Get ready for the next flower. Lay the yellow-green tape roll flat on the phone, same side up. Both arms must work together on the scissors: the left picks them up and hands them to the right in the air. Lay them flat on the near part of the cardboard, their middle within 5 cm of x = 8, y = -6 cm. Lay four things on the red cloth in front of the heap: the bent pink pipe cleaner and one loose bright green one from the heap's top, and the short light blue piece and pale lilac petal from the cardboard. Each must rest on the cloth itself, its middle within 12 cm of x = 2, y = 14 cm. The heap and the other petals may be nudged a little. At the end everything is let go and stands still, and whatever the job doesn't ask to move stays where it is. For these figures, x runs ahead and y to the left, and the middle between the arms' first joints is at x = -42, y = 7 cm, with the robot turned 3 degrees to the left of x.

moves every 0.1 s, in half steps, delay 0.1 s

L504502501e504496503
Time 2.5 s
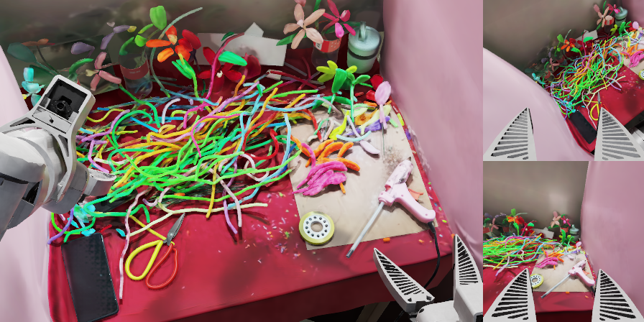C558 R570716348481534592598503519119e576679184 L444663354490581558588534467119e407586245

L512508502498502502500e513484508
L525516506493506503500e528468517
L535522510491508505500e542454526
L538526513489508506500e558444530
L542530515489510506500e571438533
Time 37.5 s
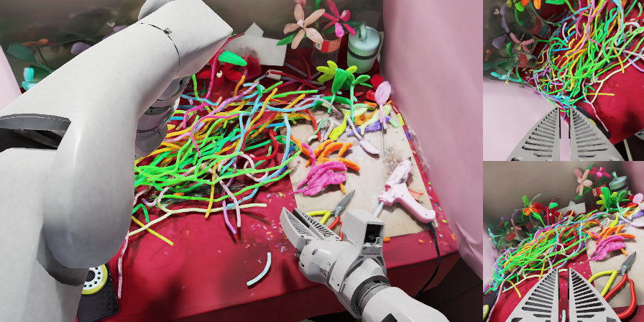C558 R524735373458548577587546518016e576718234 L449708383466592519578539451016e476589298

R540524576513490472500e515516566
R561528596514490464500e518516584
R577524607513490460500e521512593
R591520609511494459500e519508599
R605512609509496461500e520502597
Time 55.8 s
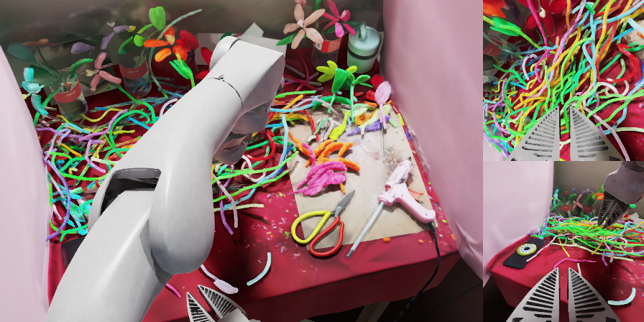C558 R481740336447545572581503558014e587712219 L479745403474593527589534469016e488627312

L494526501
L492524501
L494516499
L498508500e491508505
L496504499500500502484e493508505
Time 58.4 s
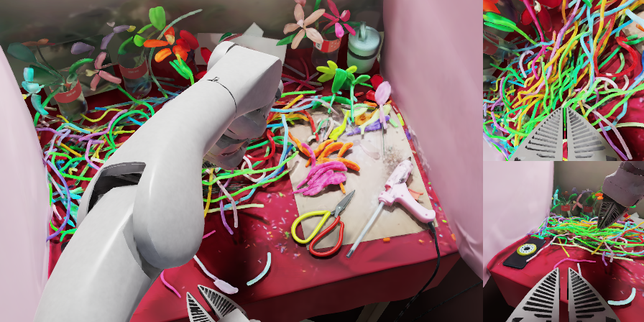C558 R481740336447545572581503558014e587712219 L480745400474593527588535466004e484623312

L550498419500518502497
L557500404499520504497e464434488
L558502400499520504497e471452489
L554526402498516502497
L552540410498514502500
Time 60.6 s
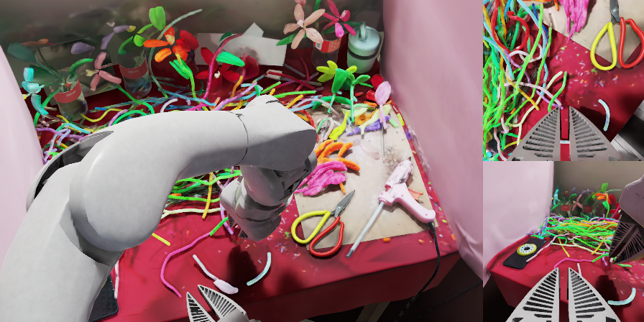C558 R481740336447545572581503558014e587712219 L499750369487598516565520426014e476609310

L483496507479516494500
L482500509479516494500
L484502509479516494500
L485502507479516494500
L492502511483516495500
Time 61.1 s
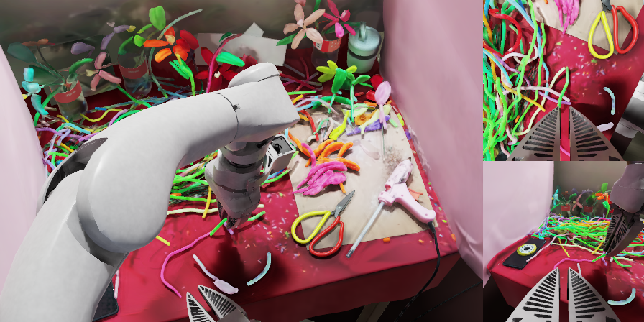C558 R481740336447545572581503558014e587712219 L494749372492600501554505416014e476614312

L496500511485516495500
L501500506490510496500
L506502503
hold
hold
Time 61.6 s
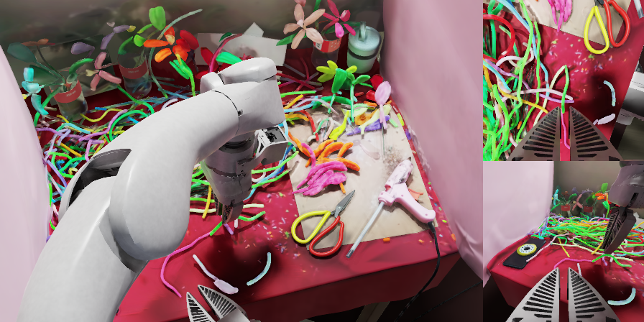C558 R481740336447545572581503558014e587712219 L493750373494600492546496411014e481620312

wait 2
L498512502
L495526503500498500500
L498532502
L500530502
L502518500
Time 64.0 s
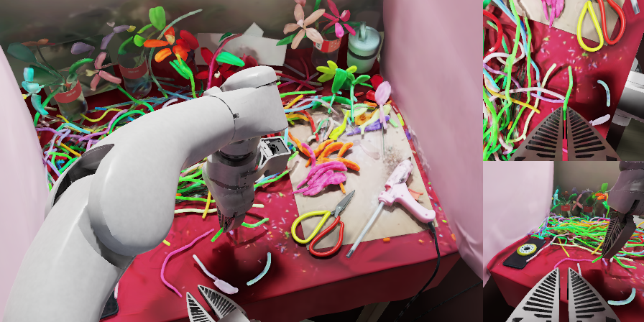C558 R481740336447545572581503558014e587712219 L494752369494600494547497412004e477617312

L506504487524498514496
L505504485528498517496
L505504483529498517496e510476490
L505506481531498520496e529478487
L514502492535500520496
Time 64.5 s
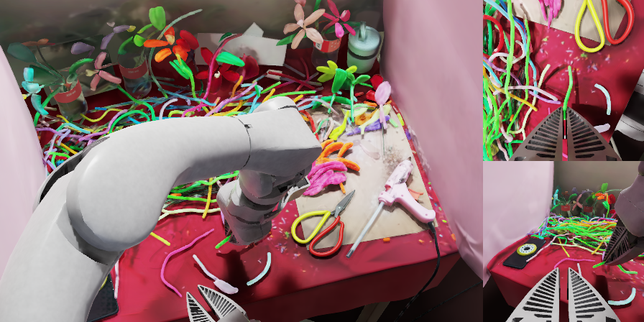C558 R481740336447545572581503558014e587712219 L497753365480596518549526417004e476612311

L516504491533500518496
L516506491532500516496
L516506491530500515496
L514512492524500514496
L511516494520500512496
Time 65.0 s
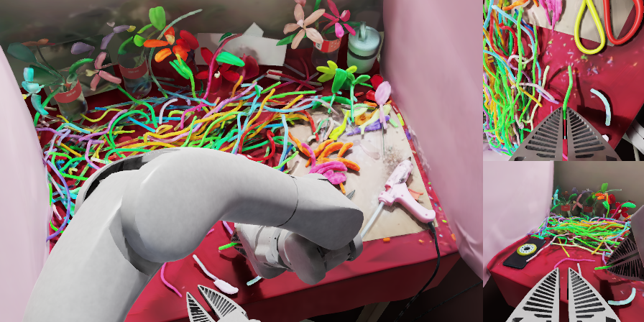C558 R481740336447545572581503558014e587712219 L499754364467585540545552427004e486612308

L507520493513500506496
L507522493508500503496
L503516496e522508492
L502508498e515500493
L504500503
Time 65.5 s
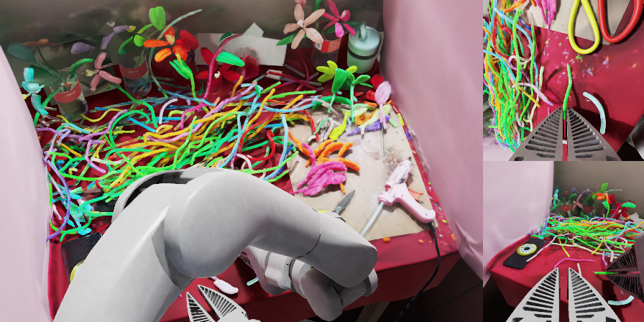C558 R481740336447545572581503558014e587712219 L499757363463580547542560432004e494617307

hold
hold
L502500502500500500514
L500500502500500500512
L500500500500500500510
hold
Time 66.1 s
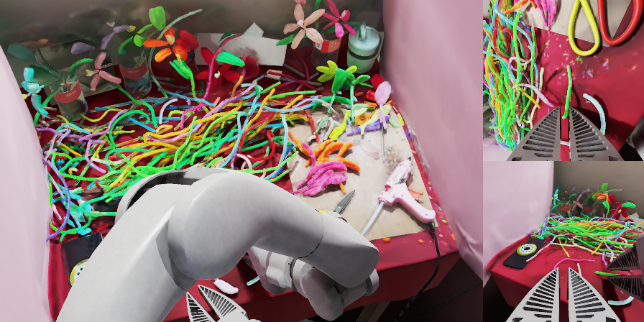C558 R481740336447545572581503558014e587712219 L500757363463580548542560432014e494617306

hold
hold
L503490494
L508482491
L509470495493502495500
L502464502485502491500
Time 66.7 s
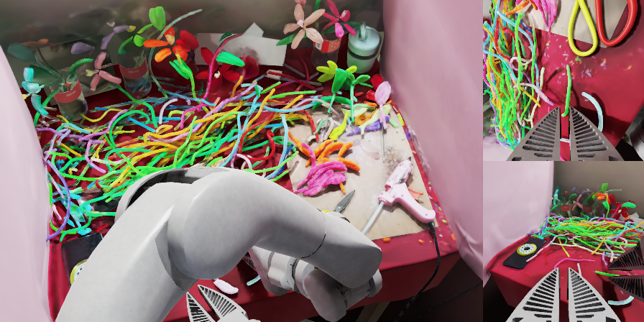C558 R481740336447545572581503558014e587712219 L501755362463581546542559431014e493614306

L492448513478502488500
L491440517472502485500
L487444518478500488500
L485456514481500491500
L493476507491500494500
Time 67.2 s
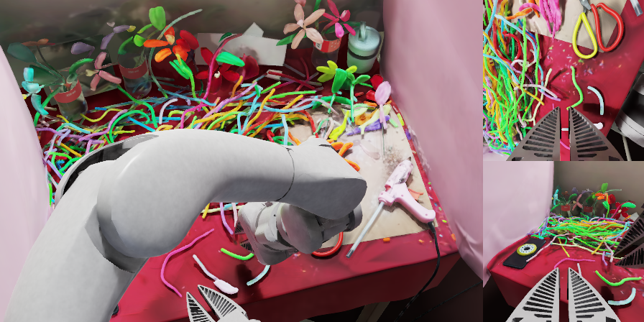C558 R481740336447545572581503558014e587712219 L501743363475592528546537419014e482604306

L493492505
hold
hold
hold
hold
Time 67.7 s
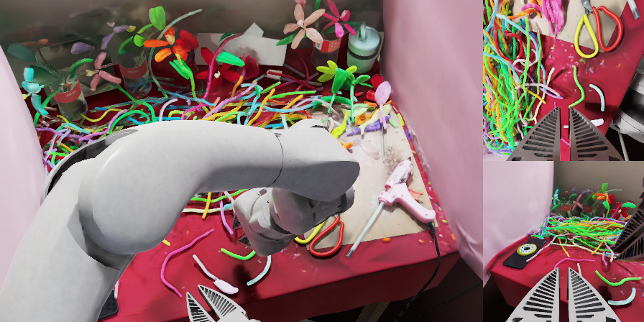C558 R481740336447545572581503558014e587712219 L500742363475593527546536419014e479603307

hold
hold
hold
hold
hold
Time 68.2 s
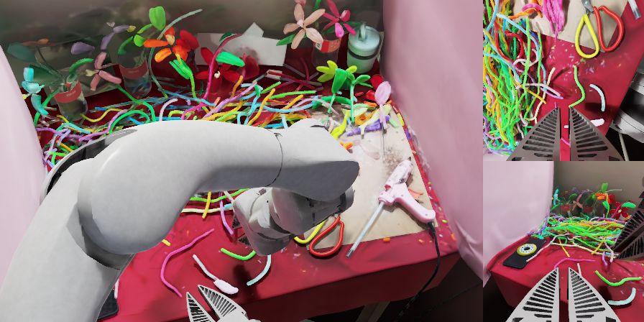C558 R481740336447545572581503558014e587712219 L500742363475593527547536419014e479603307

hold
hold
hold
hold
hold
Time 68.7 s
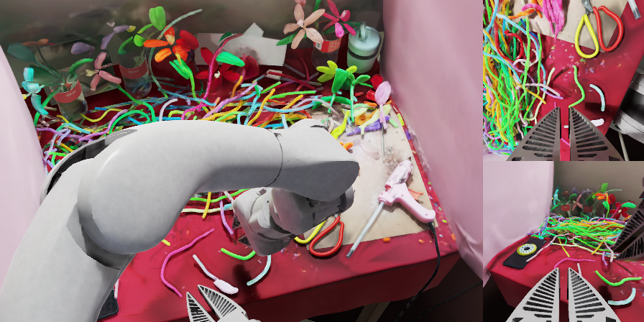C558 R481740336447545572581503558014e587712219 L500742363475593527547536419014e479603307

done
